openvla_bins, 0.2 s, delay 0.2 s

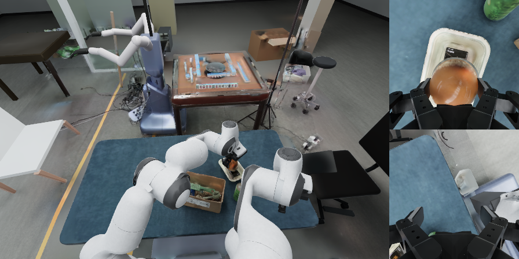R 383 313 798, 24 72 65, -36 69 -63, 85. L 233 208 1133, 17 72 67, -79 51 -34, 65. Camera 1090, -3 -68 -73

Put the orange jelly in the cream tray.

128 128 128 128 128 128 255 129 132 133 128 128 127 77
